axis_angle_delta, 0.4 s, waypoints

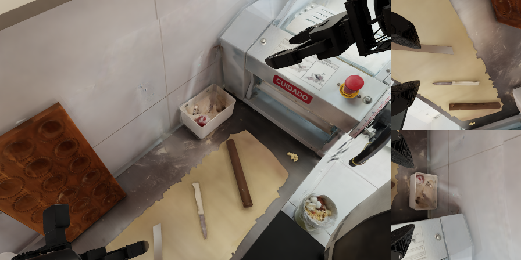R 438 -149 414, 71 0 -70, 0 -100 0, 92. L 398 353 127, -13 -63 -76, -46 -64 62, 55. Camera 241 324 804, 38 -39 -84, -71 -71 1

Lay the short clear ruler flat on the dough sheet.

right rotation: 0.05 -0.98 0.21 0.1; gripper: 9.2
left position: -0.8 0.5 1.3; gripper: 6.0
